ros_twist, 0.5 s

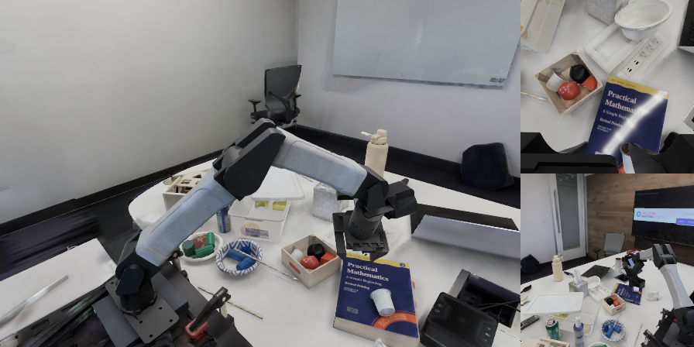R 436 -259 152, 41 28 -87, 64 -77 5, 64. Camera -105 -469 663, 63 63 -44, 69 -72 -4

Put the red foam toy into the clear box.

twist: {linear: {x: 0.018, y: 0.112, z: -0.011}, angular: {x: -0.10, y: 0.25, z: -0.05}}
gripper: {position: 0.064}
